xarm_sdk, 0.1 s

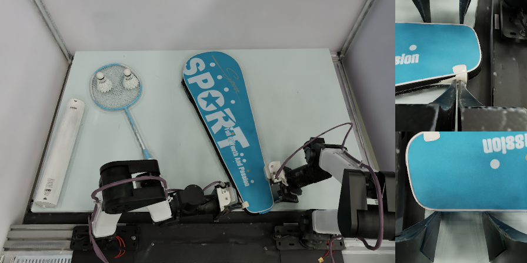R 140 -217 19, -8 73 -68, 99 11 0, 56. L 96 -103 26, 16 -96 -23, -99 -17 0, 0. Camera -183 3 947, 51 2 -86, 0 -100 -2
right.set_servo_cartesian([140.5, -217.0, 18.6, 179.8, -46.9, 96.4])
right.set_gripper_position(557)
left.set_servo_cartesian([95.6, -103.1, 26.0, 178.8, -76.8, -79.3])
left.set_gripper_position(0)

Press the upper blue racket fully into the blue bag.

right.set_servo_cartesian([127.1, -190.5, 16.1, 179.8, -55.8, 97.7])
right.set_gripper_position(561)
left.set_servo_cartesian([105.2, -122.9, 47.4, 184.5, -81.4, -83.4])
